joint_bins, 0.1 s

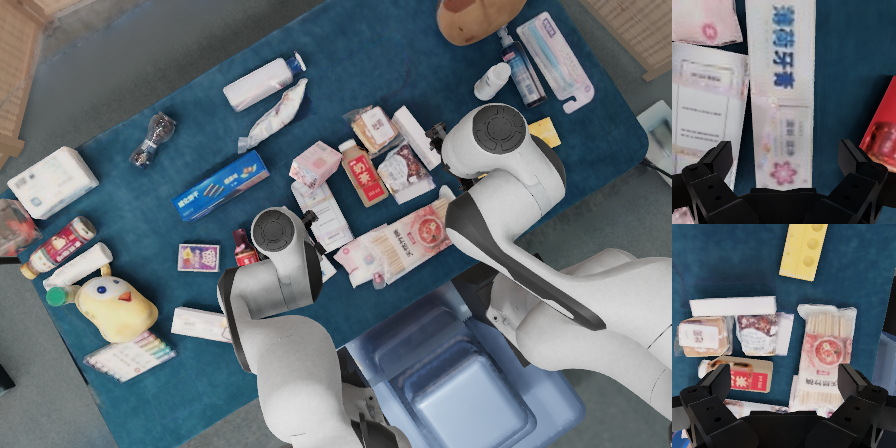R joints 8 -38 -2 -156 -1 118 50, 335 -208 277, 0 0 -100, -100 -6 0, 85. L joints -22 1 4 -153 0 155 112, 395 124 86, -1 0 -100, -11 99 0, 85. Camera 316 59 1367, 4 -3 -100, -54 -84 0

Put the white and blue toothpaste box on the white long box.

128 128 128 128 128 128 128 254 128 133 128 129 127 132 128 210
